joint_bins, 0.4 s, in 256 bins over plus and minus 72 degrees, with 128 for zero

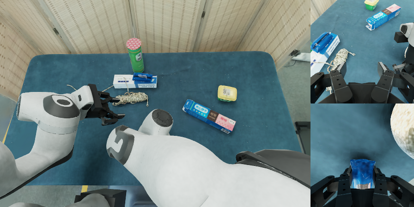R joints 60 13 -9 -149 66 155 2, 255 89 31, -20 32 -93, -86 -52 0, 35. L joints -12 -17 13 -162 -71 142 81, 400 161 180, 30 -63 -71, -91 -42 0, 62. Camera 147 -17 856, 38 4 -92, 6 -100 -2

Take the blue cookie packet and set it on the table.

128 128 128 128 127 128 129 185 128 128 128 128 128 128 128 185
